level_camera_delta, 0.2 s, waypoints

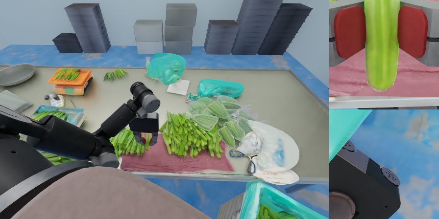R 559 796 -239, 0 100 0, 13 0 -99, 106. L -106 768 418, -1 100 -1, 99 1 -10, 19. Base. Head 30 48. Camera 862, -1 74 67, 100 1 0

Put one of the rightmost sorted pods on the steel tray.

R499501500500501500499 L498496502500500500499 B500500500 E499500
